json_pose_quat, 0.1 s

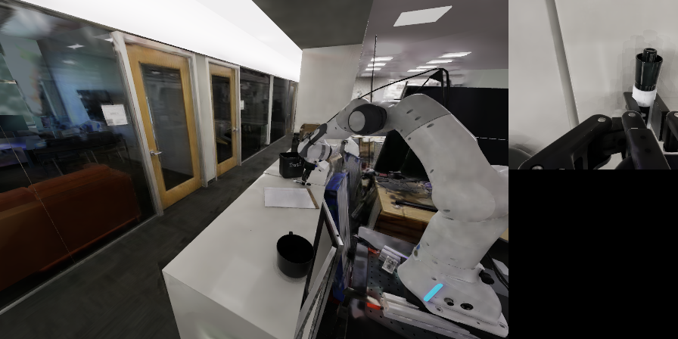R 546 -483 18, 14 2 -99, -1 100 2, 16. Camera 263 597 567, 49 -77 -40, -84 -55 2
{"arm": {"position": [0.546, -0.483, 0.018], "rotation": [0.072, -0.004, 0.997, 0.008], "gripper": 0.016}}

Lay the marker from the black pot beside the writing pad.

{"arm": {"position": [0.552, -0.492, 0.018], "rotation": [0.087, -0.005, 0.996, 0.001], "gripper": 0.000}}
